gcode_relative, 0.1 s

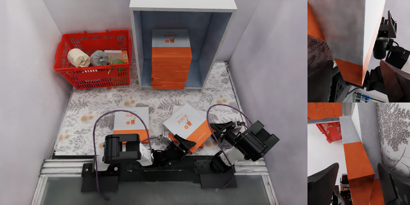R 202 -309 54, 82 53 -22, -18 -13 -98, 69. L 95 -171 55, 59 -75 -31, 20 -24 95, 85. Camera -168 29 962, 52 -1 -86, -3 -100 0

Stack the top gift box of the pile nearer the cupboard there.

T1 G91 G1 X0.0 Y0.0 Z0.0 A0.0 B0.0 C0.0 S64.5
T2 G91 G1 X0.0 Y0.0 Z0.0 A0.0 B0.0 C0.0 S80.9
